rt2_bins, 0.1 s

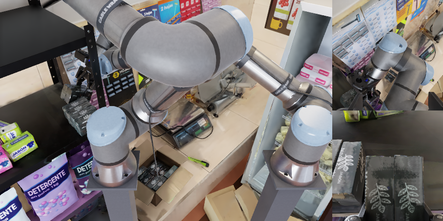R 389 504 717, -46 48 -75, 72 69 0, 70. L 379 368 1082, 48 -1 -88, 1 -100 2, 87. Camera -580 132 1423, 76 0 -64, -1 -100 0

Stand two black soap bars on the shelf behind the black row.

0 126 130 128 130 130 128 167 128 128 128 128 128 128 1
